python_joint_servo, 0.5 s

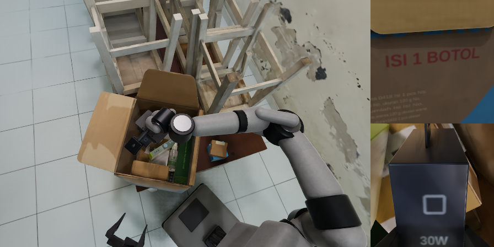R joints -80 27 -60 -95 -3 48 -82, 553 -14 400, 11 9 -99, 98 15 12, 36. L joints 41 37 38 -126 49 -1 -84, 373 228 266, 36 -93 10, -93 -36 0, 89. Torso joints 702. Base. Camera 346 99 1068, 22 -32 -92, -69 -72 9
right.servo_j([-1.388, 0.474, -1.046, -1.651, -0.058, 0.835, -1.431])
right.gripper.move(0.036)
left.servo_j([0.712, 0.647, 0.661, -2.201, 0.857, -0.009, -1.466])
left.gripper.move(0.089)
torso.move(0.702)
base.move(0.000, 0.000, 0.000)

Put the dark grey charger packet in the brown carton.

right.servo_j([-1.398, 0.470, -1.076, -1.641, -0.036, 0.835, -1.394])
right.gripper.move(0.025)
